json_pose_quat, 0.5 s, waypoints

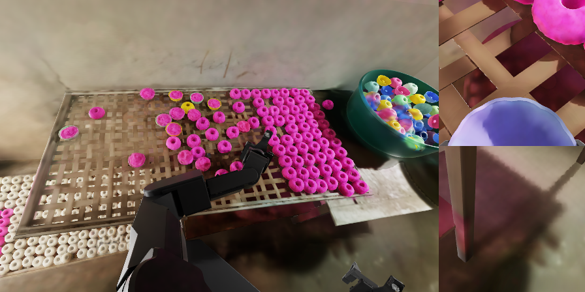R 515 -286 -17, 85 -12 -51, -4 -98 18, 99. L 640 251 24, 70 12 -70, 17 -98 0, 63. Base. Camera 195 218 681, 48 22 -85, 60 -79 13
{"right": {"position": [0.515, -0.286, -0.017], "rotation": [0.087, 0.869, 0.027, 0.487], "gripper": 0.099}, "left": {"position": [0.640, 0.251, 0.024], "rotation": [0.034, -0.919, -0.080, -0.385], "gripper": 0.063}, "base": [0.000, 0.000, 0.000]}

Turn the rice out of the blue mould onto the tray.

{"right": {"rotation": [0.087, 0.868, 0.026, 0.489]}, "left": {"position": [0.641, 0.252, 0.017], "rotation": [0.035, -0.919, -0.082, -0.384], "gripper": 0.058}, "base": [0.000, 0.000, 0.001]}
